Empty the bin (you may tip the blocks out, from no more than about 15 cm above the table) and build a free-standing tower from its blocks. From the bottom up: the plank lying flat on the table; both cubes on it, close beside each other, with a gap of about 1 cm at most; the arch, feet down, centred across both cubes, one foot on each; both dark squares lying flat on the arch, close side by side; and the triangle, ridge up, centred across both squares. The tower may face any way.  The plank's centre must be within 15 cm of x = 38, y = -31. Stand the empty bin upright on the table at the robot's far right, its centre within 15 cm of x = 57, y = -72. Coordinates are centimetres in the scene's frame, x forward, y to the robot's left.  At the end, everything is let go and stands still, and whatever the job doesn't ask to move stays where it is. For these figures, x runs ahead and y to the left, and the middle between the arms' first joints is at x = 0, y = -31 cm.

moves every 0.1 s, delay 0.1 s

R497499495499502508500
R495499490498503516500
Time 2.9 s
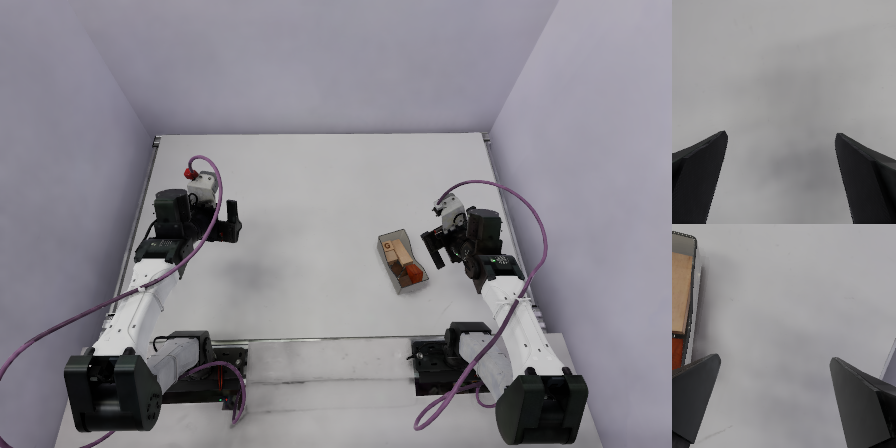C560 R578708359488567574586469542090 L435699367521557579598492480091

R491498485497504523500
R489497483497505528500
R483497481496504531500
R481498481496503532500
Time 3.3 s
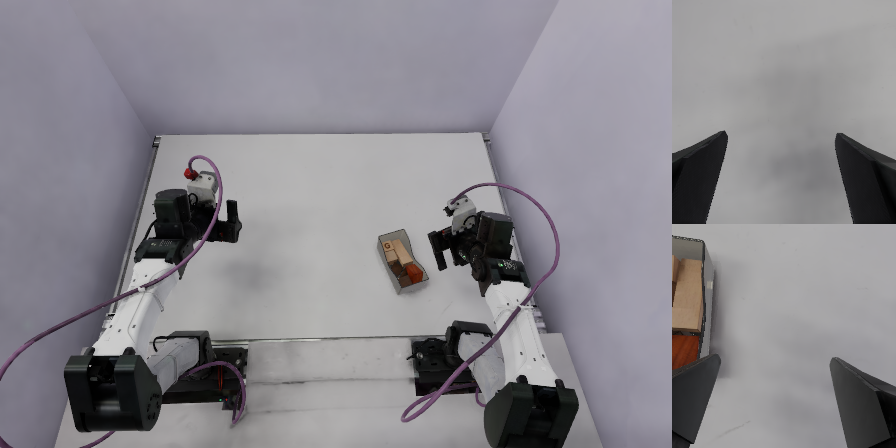C560 R579707356482565574592485536090 L435699367521557579598492480091

R479497481497502533500
R478496481498502533500
R476494481499501534500
R476492481499501534500
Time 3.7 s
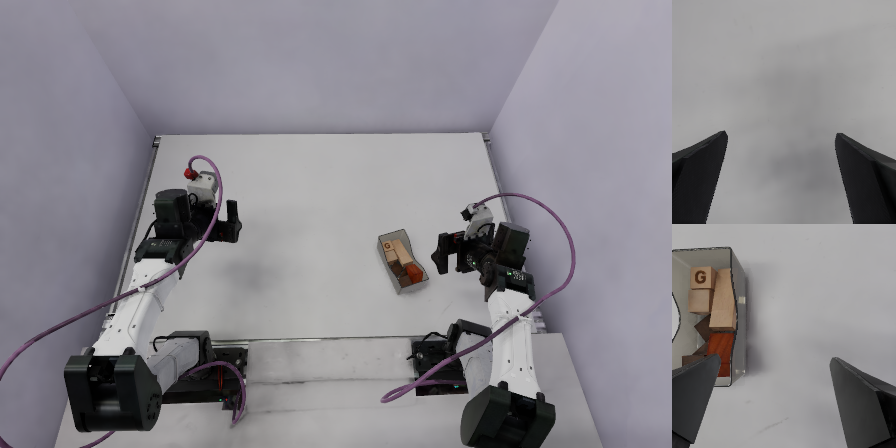C560 R576707351470560575595511529090 L435699367521557579598492480091

R476491482500500534500
R475490482501500534500
R475490482502500534500
R475488482503500534500
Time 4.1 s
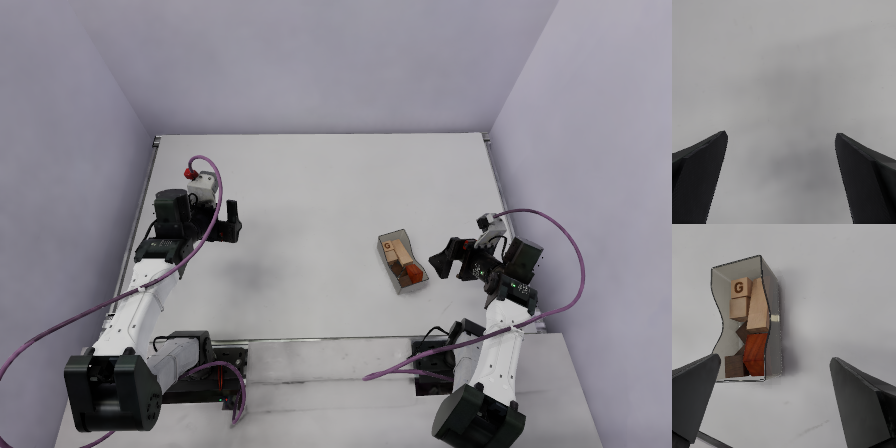C560 R573706347460549578590536524090 L435699367521557579598492480091

R475485483504500534500
R475484483504500535500
R475483483505500535500
R476482483505500535500
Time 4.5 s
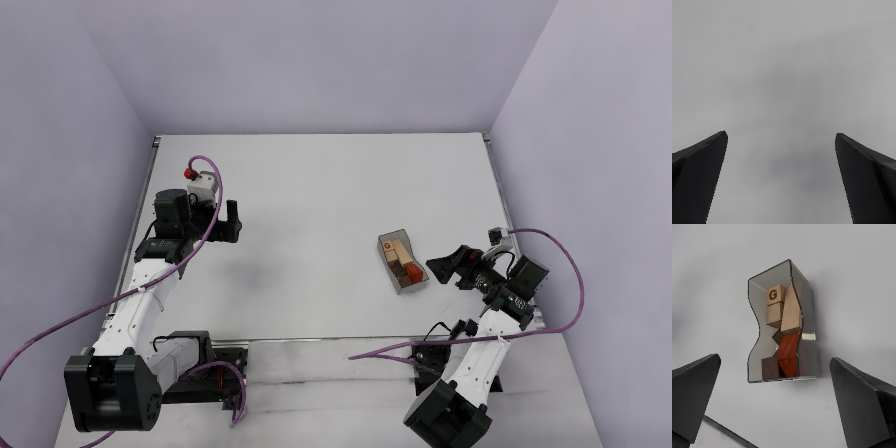C560 R569704343454534582578559520090 L435699367521557579598492480091

R476481484506500534500
R476480484507500534500
R477479483507500533500
R483480487505498526500
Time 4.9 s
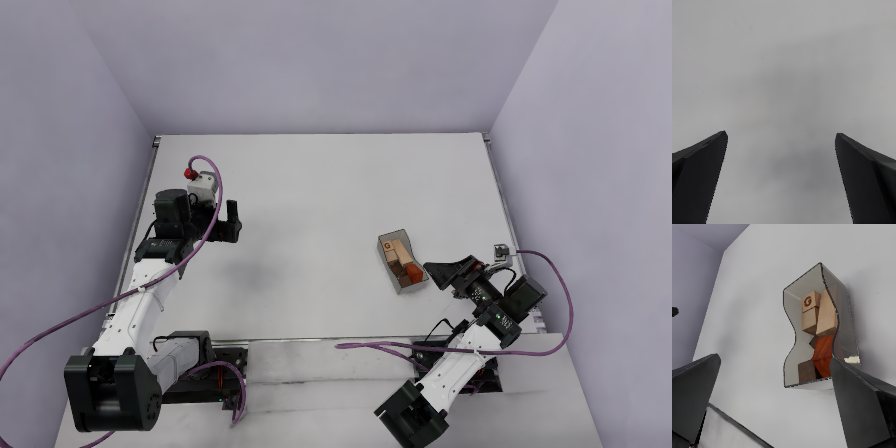C560 R565702339453515587561576520090 L435699367521557579598492480091

R487482490501496519500
R490486493498494514500
R493491495499495508500
R495493496500496505500
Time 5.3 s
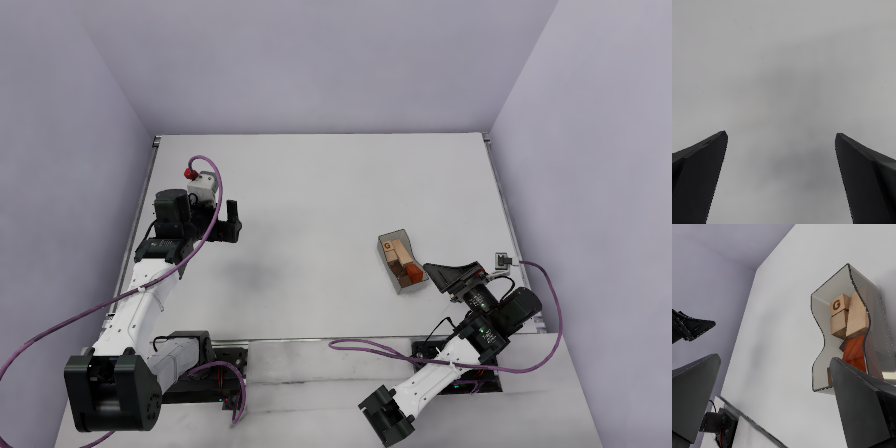C560 R562699337452505587549585522090 L435699367521557579598492480091

R496494497501497503500
R497494498501497502500
R497495498501497502500
R497495498501497501500
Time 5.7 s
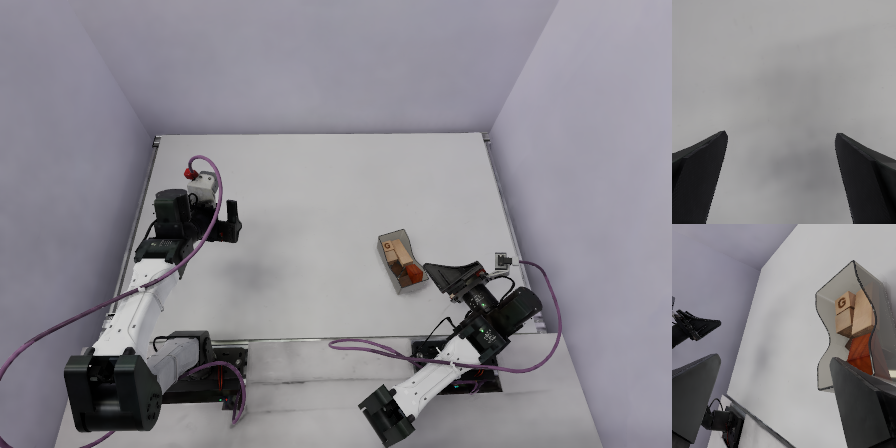C560 R562699337451505587546586522090 L435699367521557579598492480091

R497496498501497501500
R497497497501497501500
R497497498
R497497497501497501500
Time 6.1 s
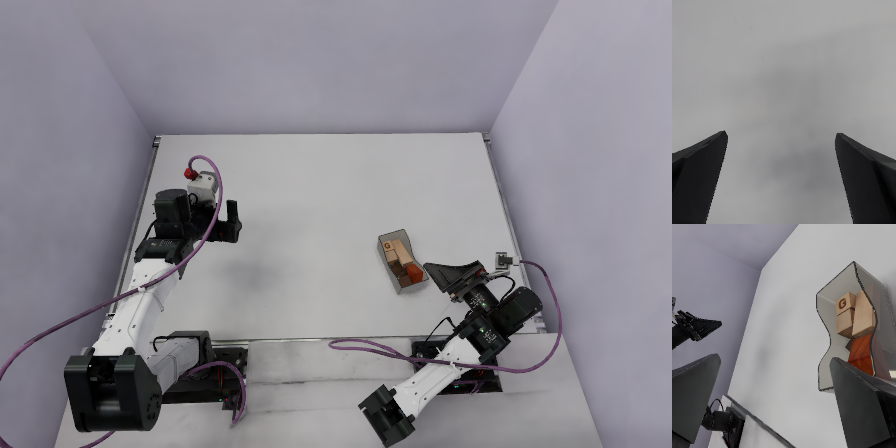C560 R562698337451505587546586522090 L435699367521557579598492480091

R497497497501497501500
R497497497501497501500
R497496497501498502500
R496495497
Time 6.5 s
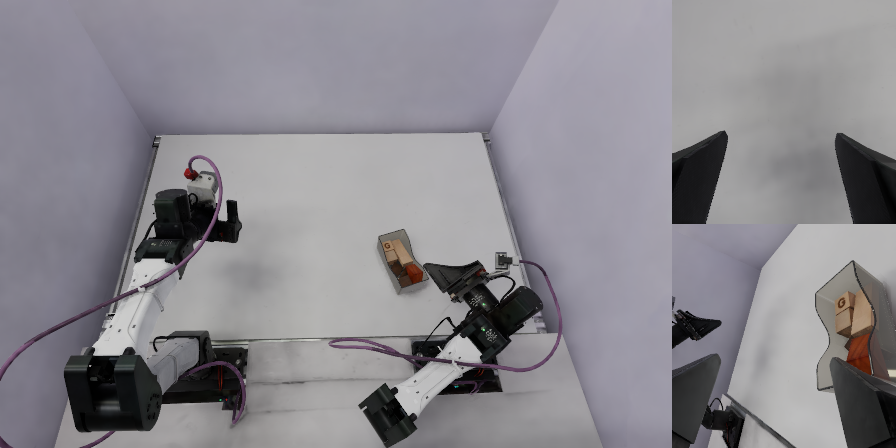C560 R562699337450505587546586522090 L435699367521557579598492480091

R496494497
R496495497501498501500
R497496498501497501500
R497496498501497501500
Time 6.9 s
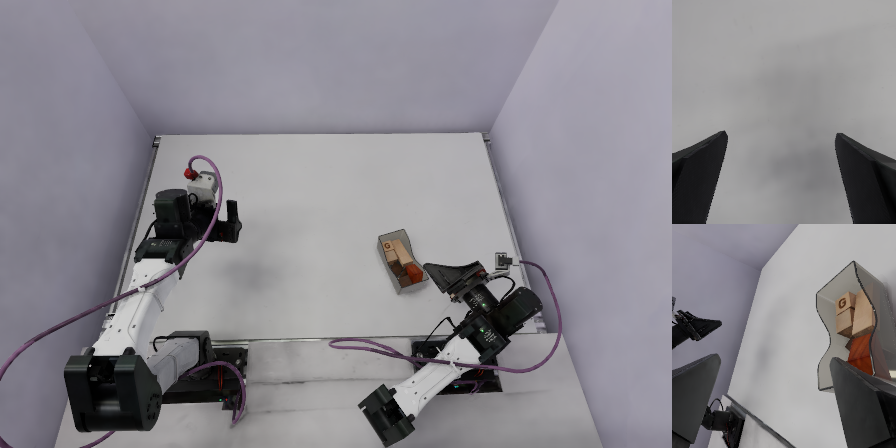C560 R562699337451505587546586522090 L435699367521557579598492480091

R497496498501497501500
R497496498
R497496498
R497496498
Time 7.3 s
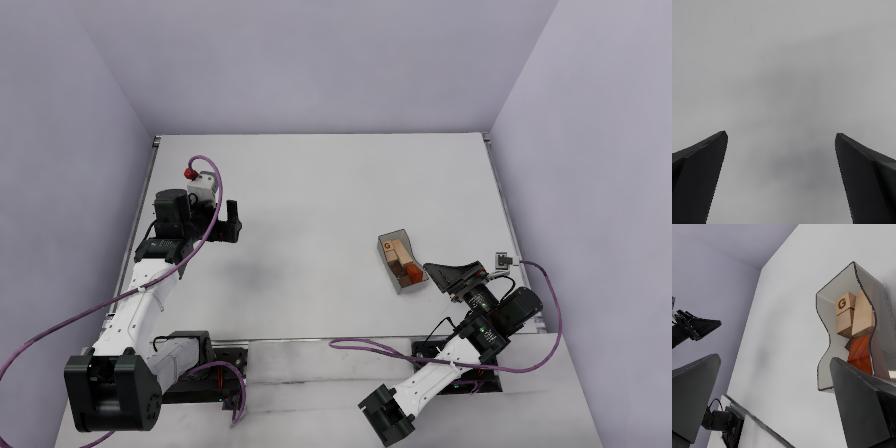C560 R562698337451504587547586522090 L435699367521557579598492480091

R497496498
R498498498501498501500
R499499499500500500500
R500500500
